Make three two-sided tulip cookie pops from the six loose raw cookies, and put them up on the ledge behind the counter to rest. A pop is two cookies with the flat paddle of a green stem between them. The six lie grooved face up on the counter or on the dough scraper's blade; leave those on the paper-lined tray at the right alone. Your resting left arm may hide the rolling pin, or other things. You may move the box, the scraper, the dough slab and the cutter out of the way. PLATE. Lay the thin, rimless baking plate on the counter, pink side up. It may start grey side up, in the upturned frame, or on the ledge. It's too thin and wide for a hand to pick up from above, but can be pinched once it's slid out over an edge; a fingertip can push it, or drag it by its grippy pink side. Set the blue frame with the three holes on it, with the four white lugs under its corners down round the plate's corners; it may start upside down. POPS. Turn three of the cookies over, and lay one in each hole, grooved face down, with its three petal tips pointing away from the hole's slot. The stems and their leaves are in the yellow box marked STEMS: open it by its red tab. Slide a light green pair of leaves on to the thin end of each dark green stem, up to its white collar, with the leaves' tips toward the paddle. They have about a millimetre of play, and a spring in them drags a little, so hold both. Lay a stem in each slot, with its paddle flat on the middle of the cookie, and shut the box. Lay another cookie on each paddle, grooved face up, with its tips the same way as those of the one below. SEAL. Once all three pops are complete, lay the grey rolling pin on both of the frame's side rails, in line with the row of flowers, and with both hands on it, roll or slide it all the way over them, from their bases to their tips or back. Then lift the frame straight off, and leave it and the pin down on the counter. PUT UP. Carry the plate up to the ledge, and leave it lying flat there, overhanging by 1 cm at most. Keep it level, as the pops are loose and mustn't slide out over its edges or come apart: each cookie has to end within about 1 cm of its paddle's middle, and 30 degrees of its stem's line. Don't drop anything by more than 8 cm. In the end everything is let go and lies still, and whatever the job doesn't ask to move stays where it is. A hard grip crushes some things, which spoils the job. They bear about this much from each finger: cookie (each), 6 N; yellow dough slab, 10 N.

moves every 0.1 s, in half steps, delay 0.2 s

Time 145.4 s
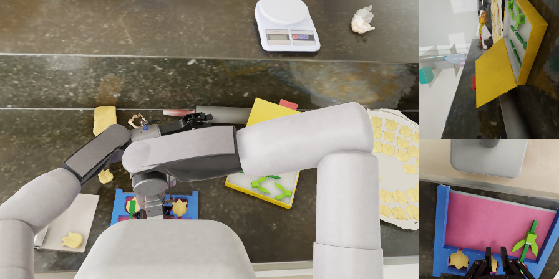C555 R490699324500600500402500479013e562599322 L522688397593500536498600505029e426662308

R558498522500480498500
R574498526500478500500
R544500517500488500500
R544500517500490500500
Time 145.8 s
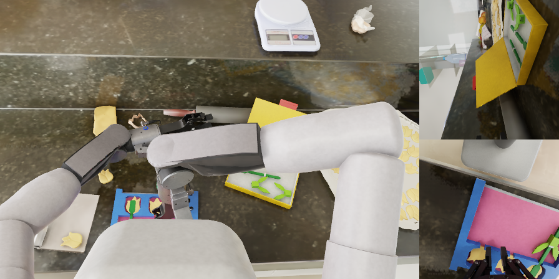C555 R501698328500600501406501466013e570596319 L522688397593500536498600505029e426662308

R556500524500480500500e544498487
R569500532498480500500e558504484
R569500536500480500500
R566500537500480500500
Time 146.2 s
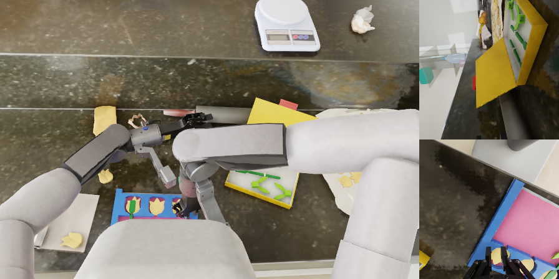C555 R511698332500600501411500454013e580596317 L522688397593500536498600505029e426662308

R565502535498480500500
R562504539498480500500
R560504541500480502500
R558502540500480502500
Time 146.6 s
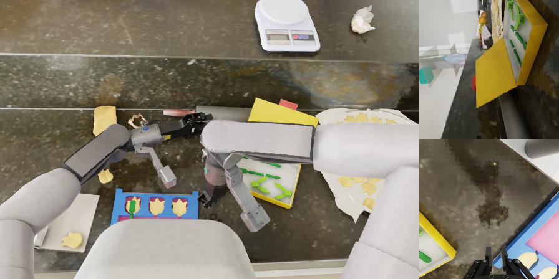C555 R525698340501600501420501440013e591600314 L522688397593500536498600505029e426662308

R534502522498490502500
R531504526498490502500
R544504539500482500500
R559504547500482500500
